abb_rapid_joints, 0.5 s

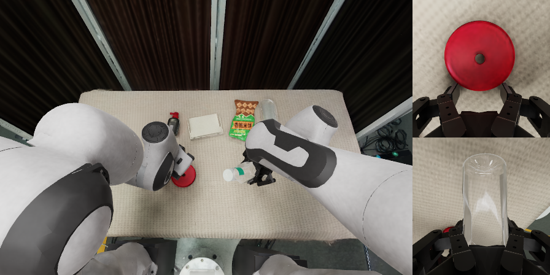R joints 14 -12 -4 -161 35 136 3, 313 -125 134, -19 38 -91, -90 -43 1, 50. L joints -22 11 4 -161 -7 172 66, 346 145 19, 0 -1 -100, -85 53 0, 60. Camera 113 -7 876, 39 4 -92, 7 -100 -1
T_ROB_R: MoveAbsJ [14.2,-12.5,-3.6,-161.0,34.6,136.0,2.5], vmax, fine, tool0;
T_ROB_R: g_MoveTo 50.0;
T_ROB_L: MoveAbsJ [-21.9,11.1,3.7,-161.3,-7.1,172.1,65.8], vmax, fine, tool0;
T_ROB_L: g_MoveTo 59.9;

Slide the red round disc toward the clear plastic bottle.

T_ROB_R: MoveAbsJ [6.6,10.7,-16.6,-145.4,49.7,102.4,-26.2], vmax, fine, tool0;
T_ROB_R: g_MoveTo 10.2;
T_ROB_L: MoveAbsJ [-34.5,9.9,2.9,-163.6,-5.7,173.5,50.8], vmax, fine, tool0;
T_ROB_L: g_MoveTo 60.0;
